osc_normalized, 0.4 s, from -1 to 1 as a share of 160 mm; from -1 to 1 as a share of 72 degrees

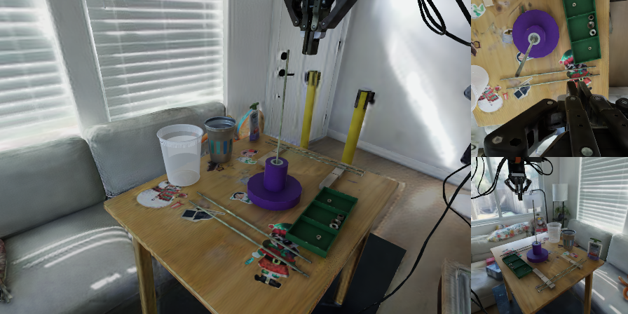R 511 15 363, 1 2 -100, -93 37 0, 7. Camera 380 534 424, 41 -77 -48, -88 -48 2

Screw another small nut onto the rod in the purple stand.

[0.135, -0.125, 0.030, -0.001, 0.002, 0.083, 1.00]
